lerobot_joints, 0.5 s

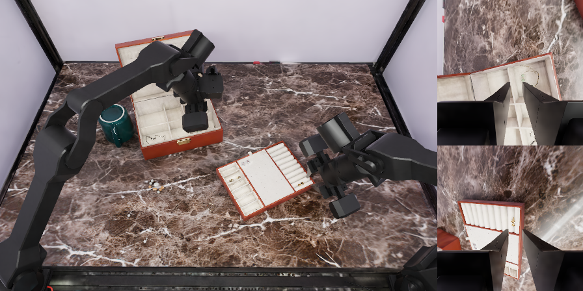R joints 37 78 45 -35 0 100, 236 -225 71, 29 23 -93, -84 -41 -37, 19. L joints -38 137 130 -58 0 48, 442 53 107, 32 -26 -91, -95 -10 -30, 16. Camera -121 0 721, 58 1 -82, 2 -100 0
{"right_j1.pos": 36.7, "right_j2.pos": 78.4, "right_j3.pos": 45.0, "right_j4.pos": -34.7, "right_j5.pos": -0.4, "right_j6.pos": 99.8, "right_grip.pos": 22, "left_j1.pos": -38.3, "left_j2.pos": 137.5, "left_j3.pos": 130.3, "left_j4.pos": -58.5, "left_j5.pos": 0.3, "left_j6.pos": 48.3, "left_grip.pos": 19}

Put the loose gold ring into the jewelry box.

{"right_j1.pos": 36.7, "right_j2.pos": 78.4, "right_j3.pos": 45.0, "right_j4.pos": -34.7, "right_j5.pos": -0.4, "right_j6.pos": 99.8, "right_grip.pos": 22, "left_j1.pos": -47.4, "left_j2.pos": 133.0, "left_j3.pos": 120.0, "left_j4.pos": -62.1, "left_j5.pos": 0.2, "left_j6.pos": 49.1, "left_grip.pos": 19}
